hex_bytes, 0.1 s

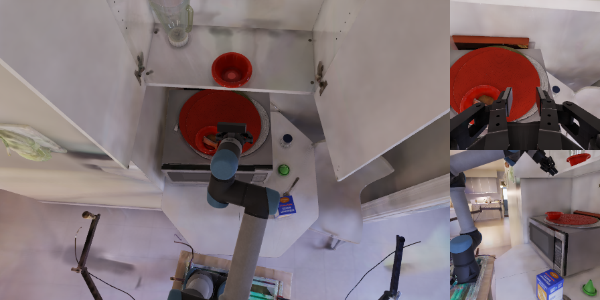R 46 941 443, 17 69 71, 98 -12 -13, 32. Camera 1596, 0 93 36, 100 0 0

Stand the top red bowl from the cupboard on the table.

91779D7B480389D7779E4
